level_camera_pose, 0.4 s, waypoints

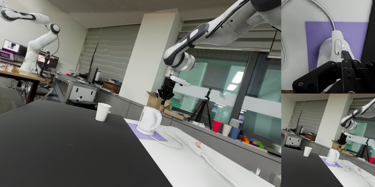R 162 23 739, 0 100 4, -90 2 -44, 0. Camera 270, 0 1 100, 95 -30 0
R541506435500600504410502456000

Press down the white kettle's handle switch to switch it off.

R540505435499600503410500456000
